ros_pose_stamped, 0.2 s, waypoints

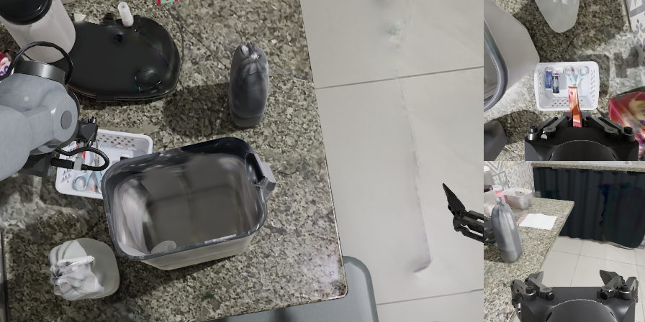R 310 -328 243, 81 22 -54, 27 -96 2, 89. L 457 235 187, 13 -2 -99, 29 96 2, 12. Camera 115 33 1337, 23 -3 -97, -14 -99 0
right_pose: {position: {x: 0.3100, y: -0.3275, z: 0.2425}, orientation: {x: -0.870, y: -0.126, z: -0.474, w: 0.059}}
right_gripper: {position: 0.0894}
left_pose: {position: {x: 0.4574, y: 0.2354, z: 0.1875}, orientation: {x: 0.146, y: 0.987, z: -0.002, w: 0.065}}
left_gripper: {position: 0.0123}

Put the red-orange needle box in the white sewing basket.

left_pose: {position: {x: 0.4584, y: 0.2396, z: 0.1545}, orientation: {x: 0.222, y: 0.973, z: -0.003, w: 0.064}}
left_gripper: {position: 0.0000}
